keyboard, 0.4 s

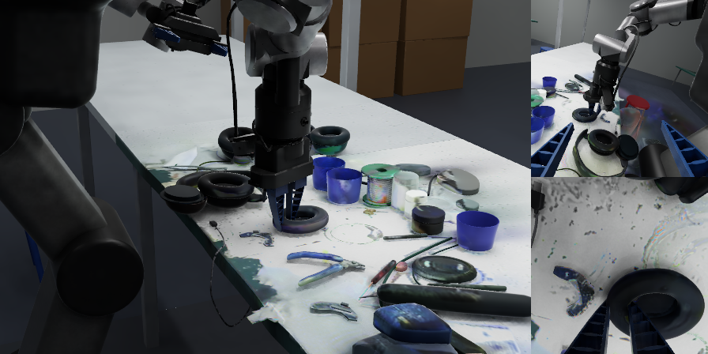R 35 495 1111, 0 100 0, 70 0 72, 18. L -124 261 1414, 37 0 -93, -88 -31 -35, 94. Camera 513, 0 35 94, 100 0 0

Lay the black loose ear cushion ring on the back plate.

R> a1 r54 q10 j1 x3
